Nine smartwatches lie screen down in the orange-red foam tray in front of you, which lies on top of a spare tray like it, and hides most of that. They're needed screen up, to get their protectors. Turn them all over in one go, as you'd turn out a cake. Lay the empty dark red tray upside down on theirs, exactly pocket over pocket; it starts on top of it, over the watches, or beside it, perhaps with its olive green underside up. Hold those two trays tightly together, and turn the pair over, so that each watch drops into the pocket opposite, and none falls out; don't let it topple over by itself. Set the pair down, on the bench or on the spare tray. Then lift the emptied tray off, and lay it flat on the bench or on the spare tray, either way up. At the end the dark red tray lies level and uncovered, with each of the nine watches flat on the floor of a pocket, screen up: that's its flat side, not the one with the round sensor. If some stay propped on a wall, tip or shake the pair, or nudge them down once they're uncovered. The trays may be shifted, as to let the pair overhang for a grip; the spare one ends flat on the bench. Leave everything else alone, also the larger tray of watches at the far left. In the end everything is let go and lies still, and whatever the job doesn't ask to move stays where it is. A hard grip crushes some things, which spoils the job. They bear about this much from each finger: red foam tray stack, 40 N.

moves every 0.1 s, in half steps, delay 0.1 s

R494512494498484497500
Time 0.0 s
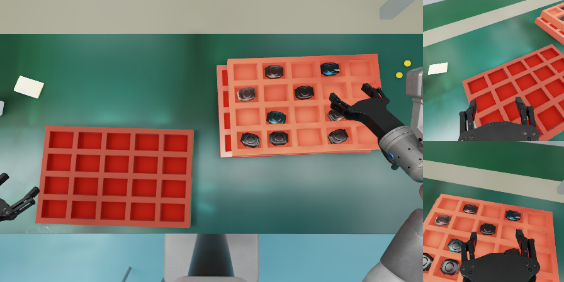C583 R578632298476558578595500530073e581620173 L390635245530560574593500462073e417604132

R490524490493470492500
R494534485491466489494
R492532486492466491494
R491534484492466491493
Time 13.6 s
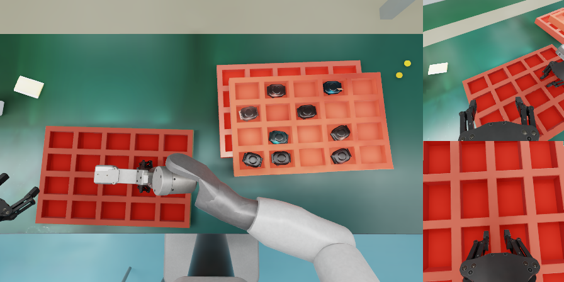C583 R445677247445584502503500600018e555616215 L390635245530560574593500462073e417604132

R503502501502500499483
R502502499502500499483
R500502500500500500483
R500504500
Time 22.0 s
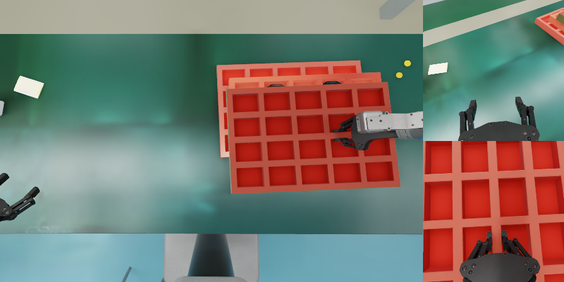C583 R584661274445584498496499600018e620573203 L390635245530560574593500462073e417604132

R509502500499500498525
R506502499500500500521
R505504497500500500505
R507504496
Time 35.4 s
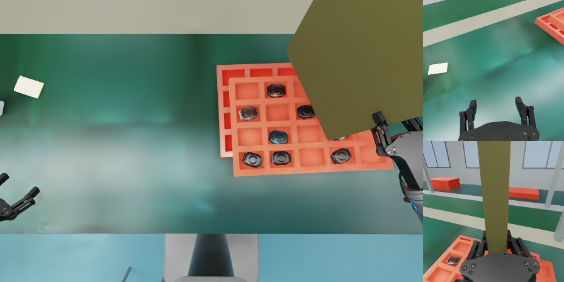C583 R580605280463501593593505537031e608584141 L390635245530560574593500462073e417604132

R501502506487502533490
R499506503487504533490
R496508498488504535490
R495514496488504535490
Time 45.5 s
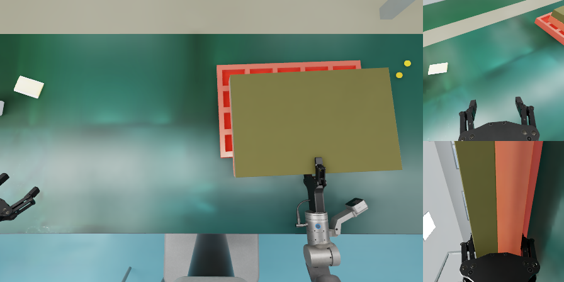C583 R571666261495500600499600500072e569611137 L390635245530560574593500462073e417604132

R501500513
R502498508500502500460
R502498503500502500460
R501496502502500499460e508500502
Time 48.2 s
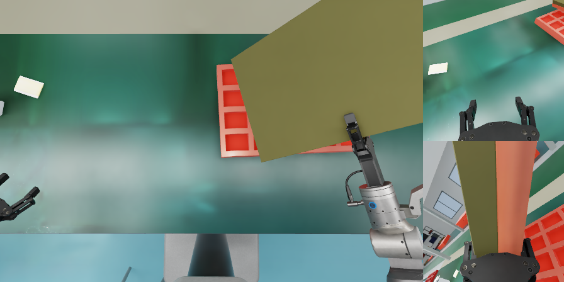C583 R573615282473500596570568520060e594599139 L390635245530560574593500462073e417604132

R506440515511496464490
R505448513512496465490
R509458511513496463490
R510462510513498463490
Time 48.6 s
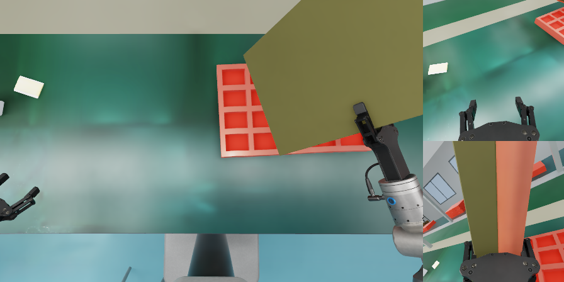C583 R574605285468501595586542529060e601595142 L390635245530560574593500462073e417604132

R511468507514500464490
R510474506514500464490
R510482501514500464490
R511488499514502464490
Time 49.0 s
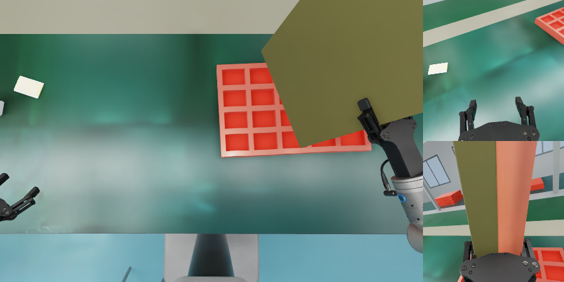C583 R574601285467500594593518533060e604592143 L390635245530560574593500462073e417604132

R512492493514504464490
R513494490514504464490
R512494484512504465490
R512496481512504465490e490492478
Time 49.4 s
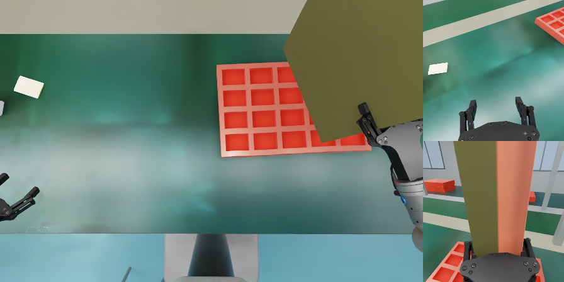C583 R576601283468501595594490532060e604589141 L390635245530560574593500462073e417604132

R512500477514504464490e483494475
R516504475515506466490
R515514473513506467490
R515518473512506465490
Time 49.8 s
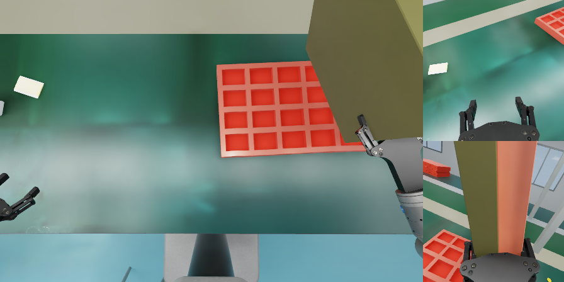C583 R577604278469501595586458529060e601588136 L390635245530560574593500462073e417604132

R515522473512506465490
R515524473513508467490
R513524474513508467490
R511522475511506466490
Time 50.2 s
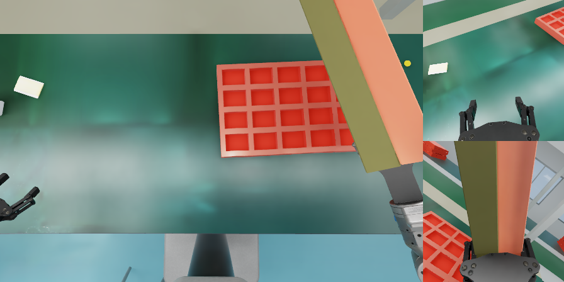C583 R578610272472501596572434522060e598587132 L390635245530560574593500462073e417604132

R510520478512506468490
R510518481513506467490
R507518484513506467490
R505518485515506466490
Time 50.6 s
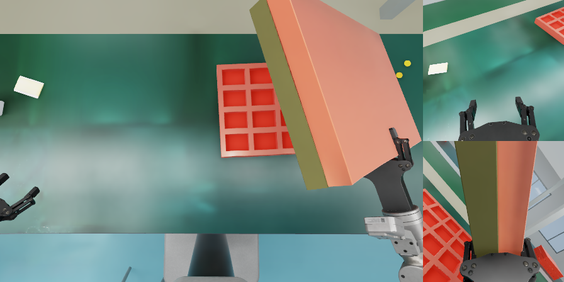C583 R578615269474501596555418516060e594588129 L390635245530560574593500462073e417604132

R503518485516508468490
R502516487517508470490
R500512488517508470490
R499510489516508468490
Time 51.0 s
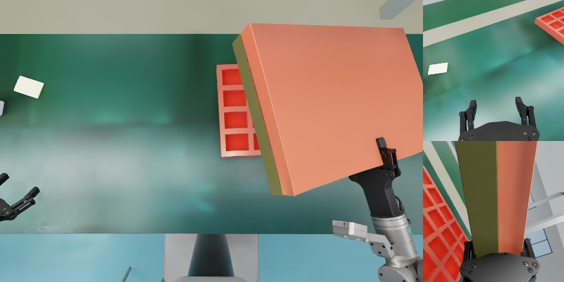C583 R577620266477498597531405506060e589590127 L390635245530560574593500462073e417604132

R496500489516508468490
R496492489516508468490
R493488488518508467490e470508487
R488488486518508467490e468506488
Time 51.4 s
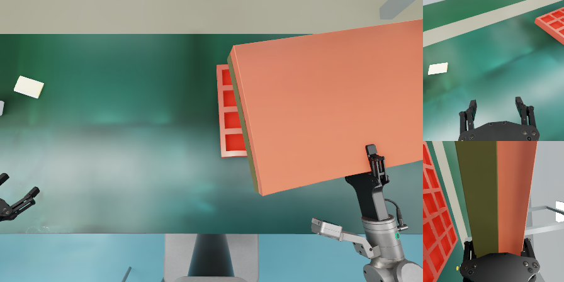C583 R576622263480495598505400496060e585591125 L390635245530560574593500462073e417604132

R487486489516510468490
R484484488516510468490
R481486488514508469490
R481488488513508467490
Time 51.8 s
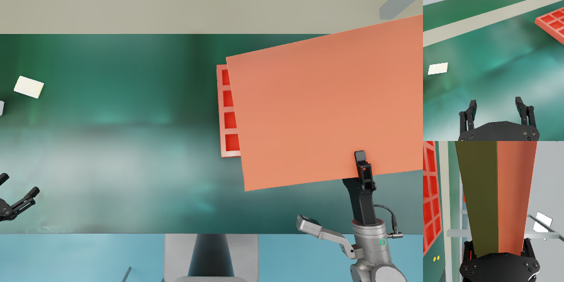C583 R572622261484492598479403488060e579592123 L390635245530560574593500462073e417604132

R480486489512510465490
R480486489511510466490
R478486490509508467490
R475488489508508466490
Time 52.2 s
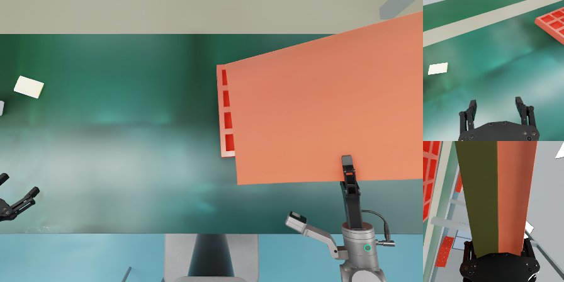C583 R569621260488491599453413486060e575592121 L390635245530560574593500462073e417604132

R474488492509508467490
R478488494507508473490
R483488494506506478490
R484486493506504483490
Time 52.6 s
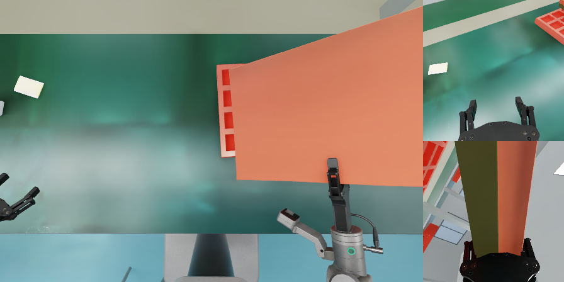C583 R564621259491491599435425487060e571592120 L390635245530560574593500462073e417604132

R485488495506504483490
R485488497506504483490
R485486497506504483490
R489486497506504490490e504496500
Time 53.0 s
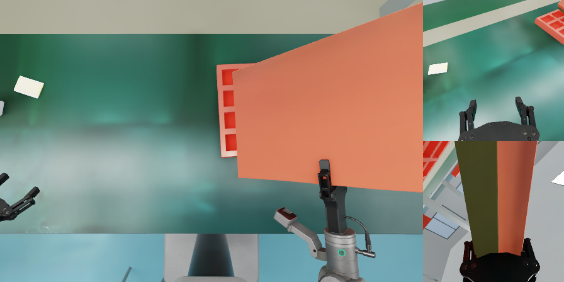C583 R562622258494491599425435489060e569592120 L390635245530560574593500462073e417604132

R495486499505502497490e510496501
R494488497
R496488498
R496488498
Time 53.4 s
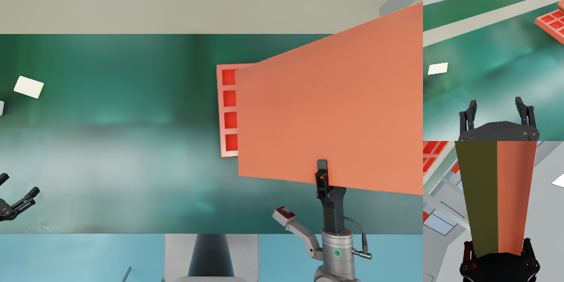C583 R562621258494490599425435489060e570592120 L390635245530560574593500462073e417604132

R495486499
R497490499
R497494499
hold
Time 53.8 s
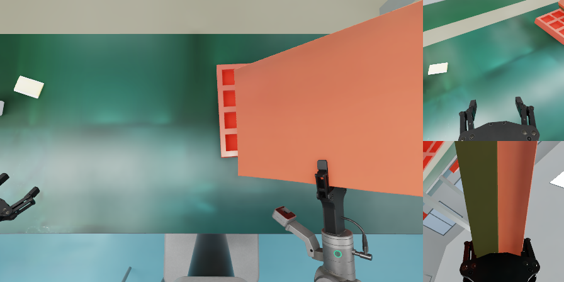C583 R561620258494489599424436488060e570592120 L390635245530560574593500462073e417604132

hold
R501510502497498515490
R502520503494498533490
R500546504492498539490
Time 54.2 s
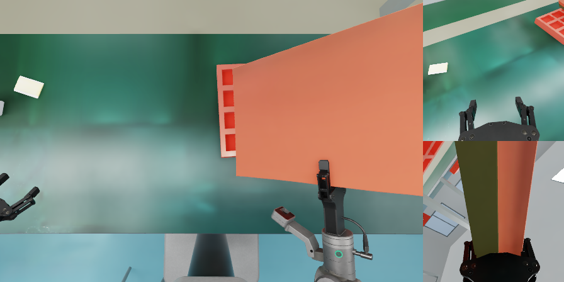C583 R562622258495490599433427489060e570593120 L390635245530560574593500462073e417604132

R499560505494498538490
R501572506493500536490
R501574506494500538490
R499574505494498538490e503530526
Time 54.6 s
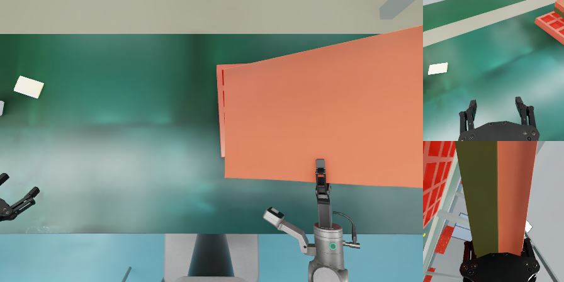C583 R562635258497493600456410493060e569597123 L390635245530560574593500462073e417604132

R497574506493498536490e506530527
R496550505496496521490
R496550505496496521490
R499560505496498530490
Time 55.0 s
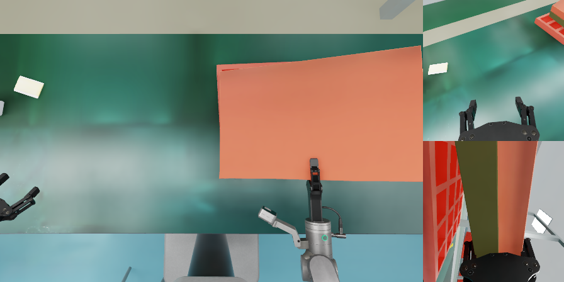C583 R563647259497496600476403496060e569602128 L390635245530560574593500462073e417604132

R499554505495500524490
R497544506497498520490
R497538506498498522490
R498540504496498518490
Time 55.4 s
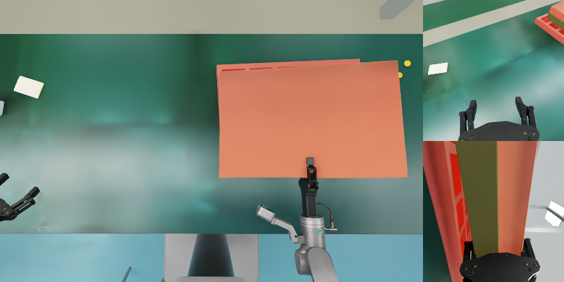C583 R563658260498499600492400499060e569606131 L390635245530560574593500462073e417604132

R498530504499498514490
R496524505500498512490
R495514503499500507490e510506510
R495510503e512504509
